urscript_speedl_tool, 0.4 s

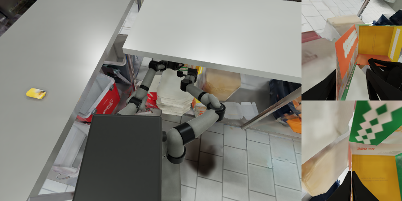R 314 947 748, 44 49 75, 1 -84 54, 2. L 206 895 782, 86 38 34, 50 -45 -74, 39. Camera 1449, -2 88 47, 100 2 0

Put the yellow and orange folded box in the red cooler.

speedl(in_tool([0.014, 0.012, 0.006, -0.03, -0.12, 0.02]), a=5) # right
rq_move(254) # right
speedl(in_tool([0.007, -0.007, -0.003, 0.10, 0.02, 0.04]), a=5) # left
rq_move(149) # left
